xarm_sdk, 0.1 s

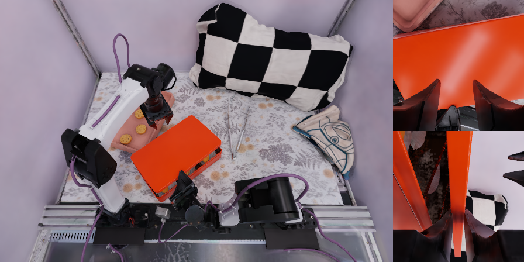R 135 86 91, 78 61 -12, 10 8 99, 16. L 301 159 195, 22 11 -97, 49 -87 1, 40. Camera -123 11 857, 51 2 -86, 1 -100 -2
right.set_servo_cartesian([135.0, 85.6, 91.4, 97.1, 0.0, 128.3])
right.set_gripper_position(151)
left.set_servo_cartesian([301.1, 158.7, 195.5, 179.4, -14.0, 29.8])
left.set_gripper_position(377)

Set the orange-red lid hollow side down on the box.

right.set_servo_cartesian([133.8, 82.9, 92.2, 95.5, -2.1, 126.9])
right.set_gripper_position(0)
left.set_servo_cartesian([301.7, 158.5, 195.4, 179.4, -14.0, 29.9])
left.set_gripper_position(378)
